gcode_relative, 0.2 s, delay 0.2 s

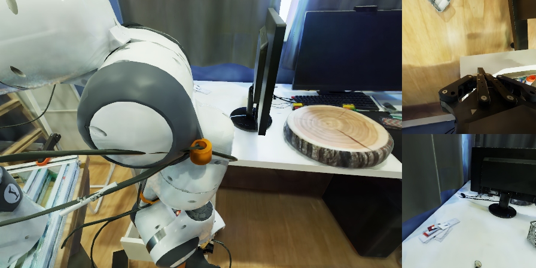R 382 18 -254, -2 17 -99, -89 45 9, 0. Camera 311 -322 500, 23 78 -58, 96 -29 0

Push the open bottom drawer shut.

G91 G1 X8.8 Y20.7 Z-0.3 A1.4 B-1.7 C0.4 S0.0
